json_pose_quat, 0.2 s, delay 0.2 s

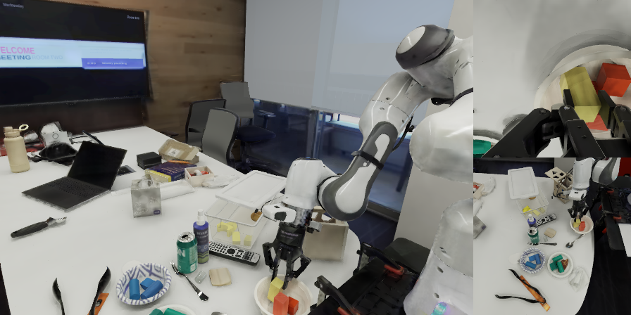R 348 69 73, -9 34 -94, -96 -29 -1, 31. Camera -38 571 649, 71 -62 -33, -65 -76 2
{"arm": {"position": [0.348, 0.069, 0.073], "rotation": [0.112, -0.791, 0.586, 0.140], "gripper": 0.031}}

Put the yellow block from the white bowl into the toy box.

{"arm": {"position": [0.346, 0.049, 0.160], "rotation": [0.106, -0.785, 0.594, 0.144], "gripper": 0.000}}
